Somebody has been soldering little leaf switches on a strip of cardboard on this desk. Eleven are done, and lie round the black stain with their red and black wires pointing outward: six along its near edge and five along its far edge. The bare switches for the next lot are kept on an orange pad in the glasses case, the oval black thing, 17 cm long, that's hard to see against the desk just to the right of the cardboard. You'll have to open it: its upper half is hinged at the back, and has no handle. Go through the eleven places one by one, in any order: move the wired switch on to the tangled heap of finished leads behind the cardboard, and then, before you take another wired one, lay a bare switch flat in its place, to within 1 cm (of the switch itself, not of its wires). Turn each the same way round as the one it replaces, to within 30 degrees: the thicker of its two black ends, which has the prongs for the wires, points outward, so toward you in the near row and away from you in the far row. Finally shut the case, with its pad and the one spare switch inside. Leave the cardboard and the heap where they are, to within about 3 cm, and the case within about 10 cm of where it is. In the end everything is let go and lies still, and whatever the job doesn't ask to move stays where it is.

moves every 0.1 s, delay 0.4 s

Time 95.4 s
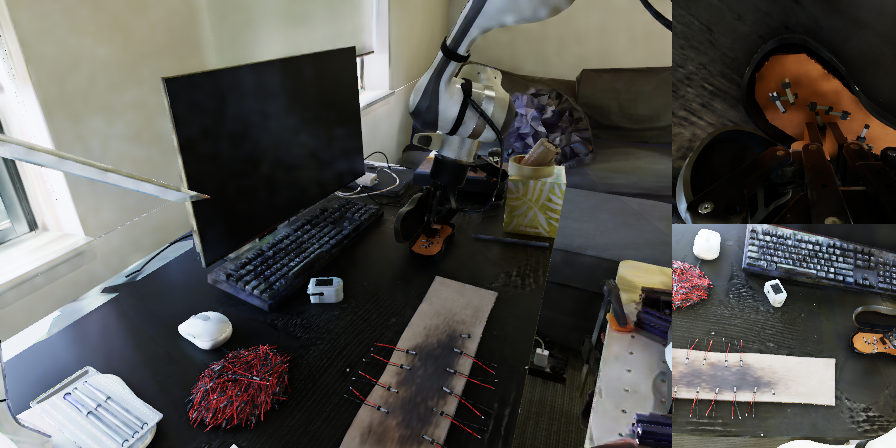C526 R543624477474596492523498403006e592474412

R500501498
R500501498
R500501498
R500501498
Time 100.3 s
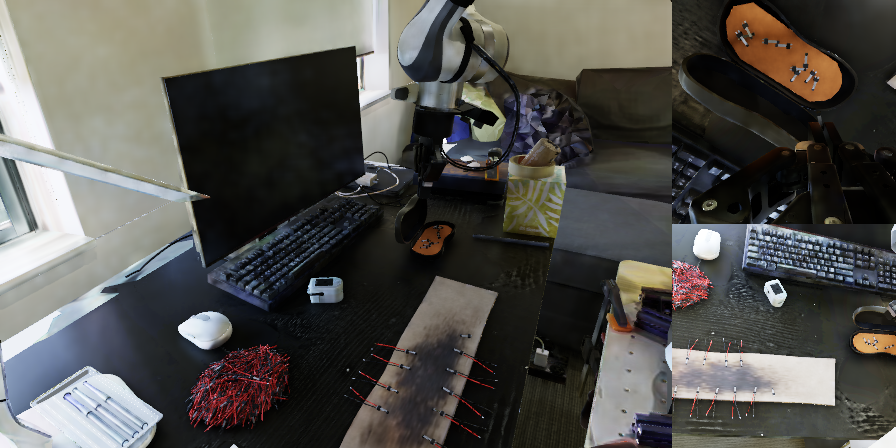C526 R536599465490599492511494401005e591459391

R485516446502518496495e490496482
R487515444503518496495e491495481
R490514444503519497495e493495480
R493512443503518497495e494494479
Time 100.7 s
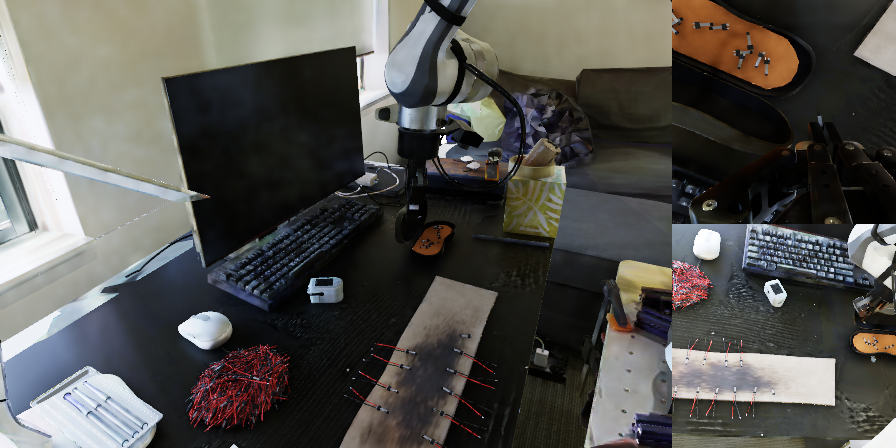C526 R529605451495600493495493400005e586459388

R496511444503518498495e496494479
R498509445504517499495e497494478
R500507447504517499495e499493478
R503505450503516500495e501493479
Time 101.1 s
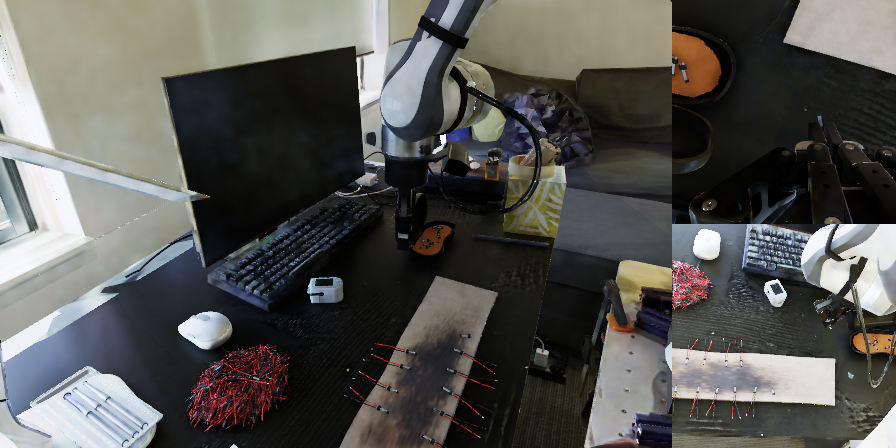C526 R524611433499600495477495403005e582459384

R504503453503515500495e502493480
R506501458503514501495e504493481
R507500463503513501495e505493483
R508498468502511501495e506493485
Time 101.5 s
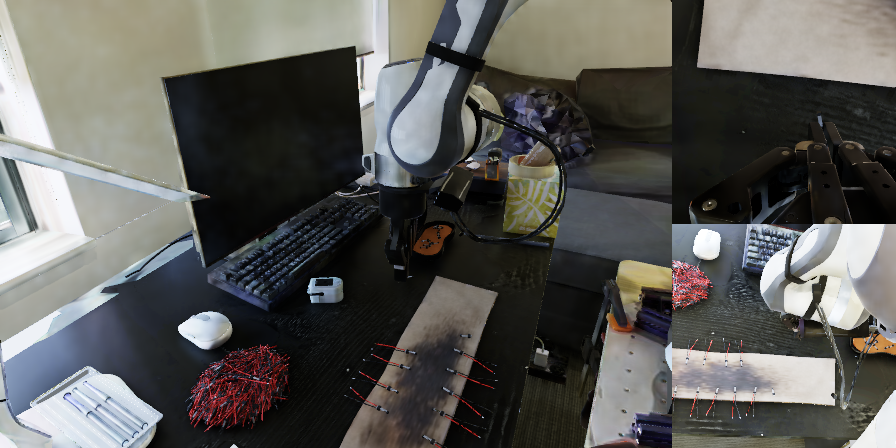C526 R522616417501600497461498408005e579459379

R508497474502509501495e507493487
R507496480502507501495e507494489
R506495487501505502495e508494492
R505494493501504502495e508494494
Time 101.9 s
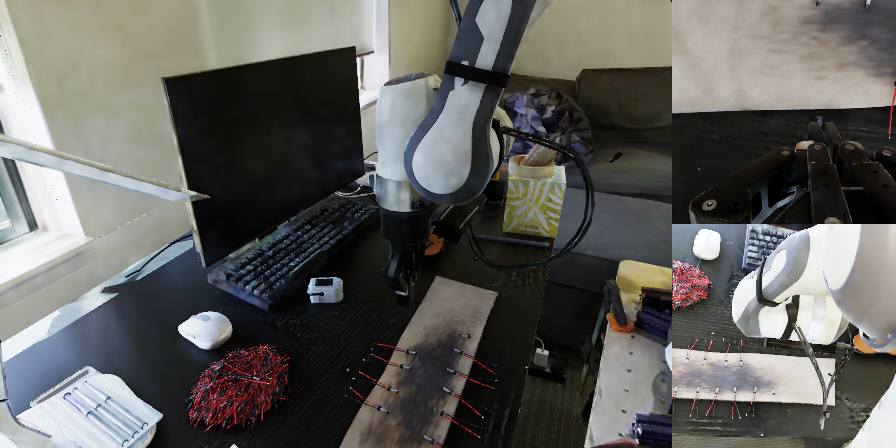C526 R523619404502600499450500413005e577459375

R504493498501503502495
R503493499
R503493499
R503493499
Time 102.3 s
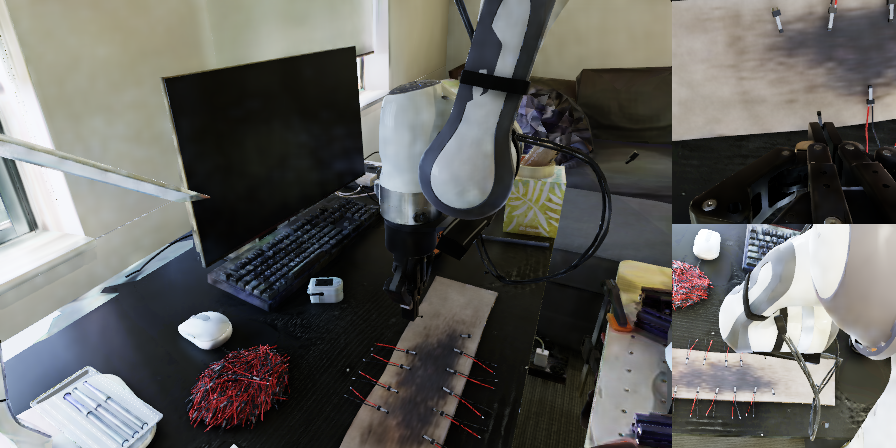C526 R524620399502600499446500416005e577458373

R503494499
R502495499
R501497499
hold
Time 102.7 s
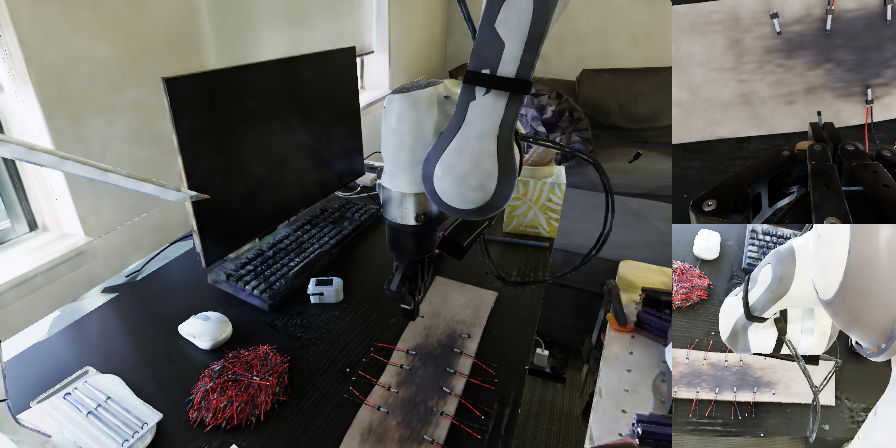C526 R524619399501600500445500417005e578458373

hold
hold
R499502501
R499502501
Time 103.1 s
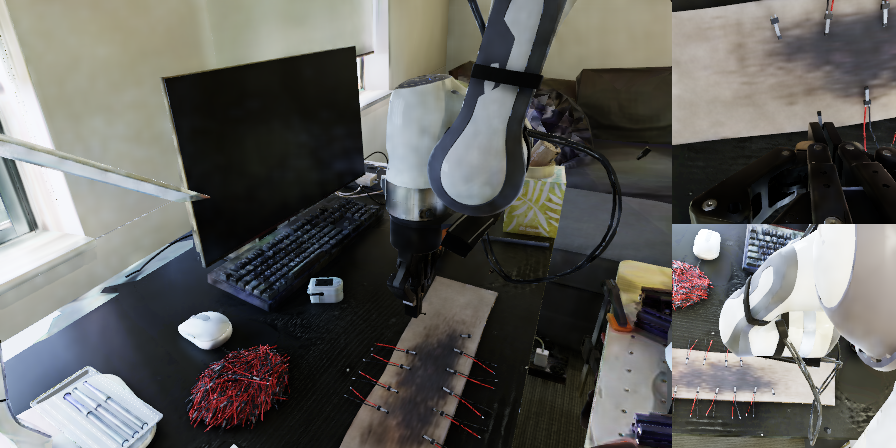C526 R524617399500600500444500417005e579457372

R499502500
R499502500
R499502500
R499502500
R499502500
R499510500
R500517500
R500521500
R499521500
R498519501
R496516502
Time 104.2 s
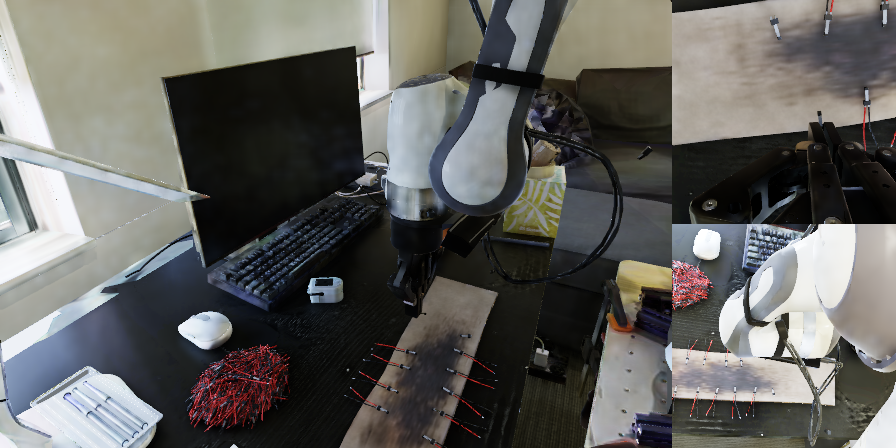C526 R525618399500600500444500417005e578458373

R495512502
R495509502
R495507502
R495505502
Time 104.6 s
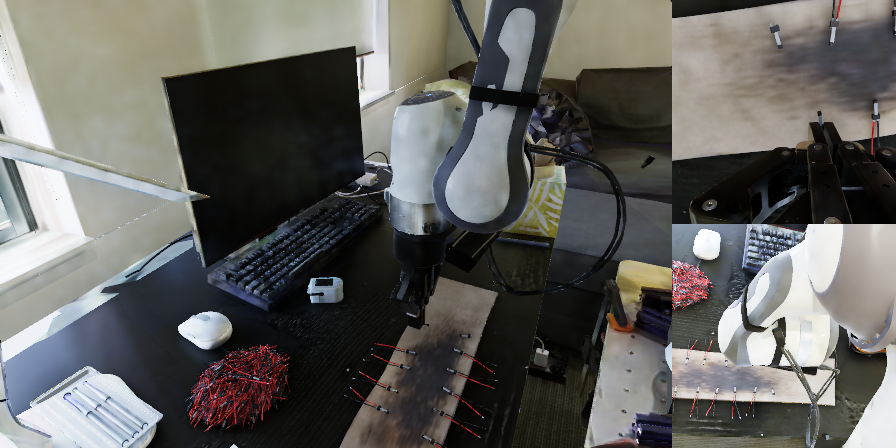C526 R526624398500600500444500417005e574460374

R495504502
R496503502
R496502502
R496502502
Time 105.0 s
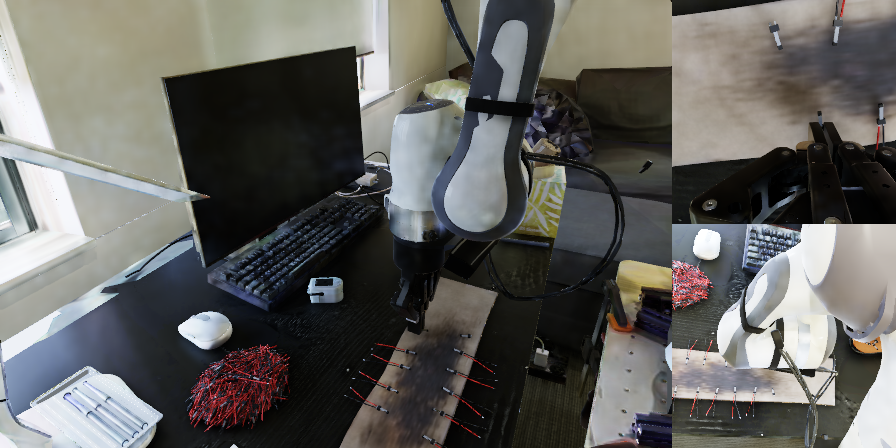C526 R526626398500600500444500417005e572462375

R496502502
R497502502
R498502501500500500514
R499501500500500499512
R500500500500500500511
